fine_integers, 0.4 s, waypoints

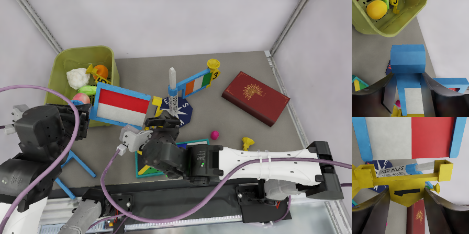R 223 63 290, 88 36 -31, 45 -38 81, 55. L 244 283 336, 85 18 -49, 52 -36 77, 38. Camera -33 32 816, 45 -3 -89, -7 -100 -1
22288,6303,28991,17401,14838,15772,5480,24441,28311,33588,19055,14455,12688,3796

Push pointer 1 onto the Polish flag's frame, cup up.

22447,6703,29778,17396,14598,15907,1397,24438,28266,33584,19060,14436,12663,0
